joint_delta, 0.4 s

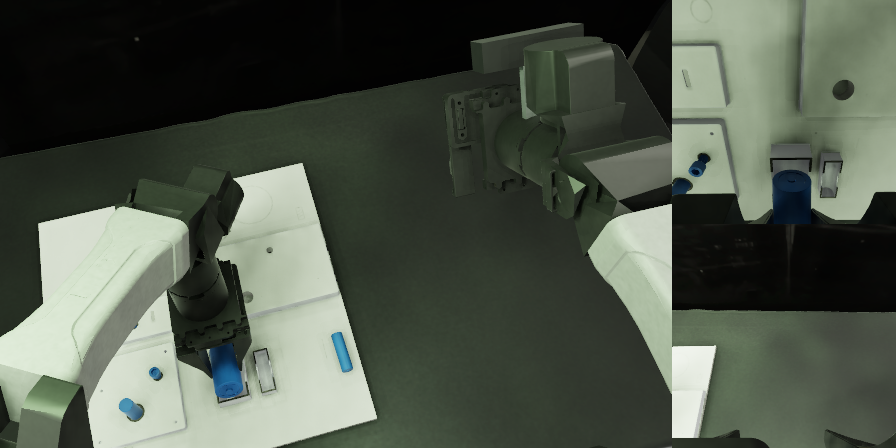R joints -1 73 72 -41 -1 0, 340 -254 227, 75 0 -66, -1 -100 -1, 74. L joints -29 111 84 -69 3 -30, 245 78 66, -11 0 -99, 1 -100 0, 29. Camera -2 -2 819, 46 -11 -88, -25 -97 -1

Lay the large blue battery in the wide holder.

L504516487524506505490
